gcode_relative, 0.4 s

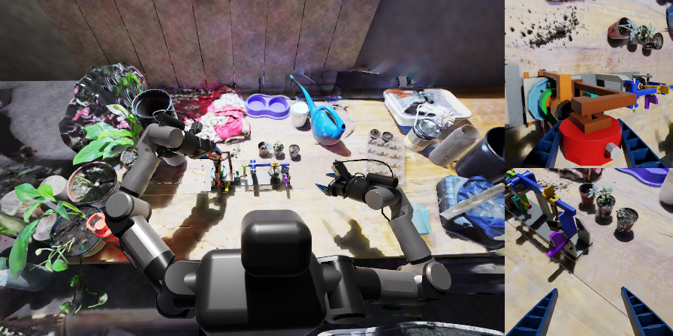R 424 -292 171, 58 51 -64, 66 -75 0, 65. L 525 162 222, 27 -49 -83, 2 -85 52, 54. Camera -89 27 1154, 51 -2 -86, -3 -100 1

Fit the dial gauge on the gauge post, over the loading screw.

T1 G91 G1 X0.0 Y0.0 Z0.0 A0.0 B0.0 C0.0 S66.6
T2 G91 G1 X0.2 Y-0.3 Z-6.6 A0.0 B0.0 C0.0 S12.7
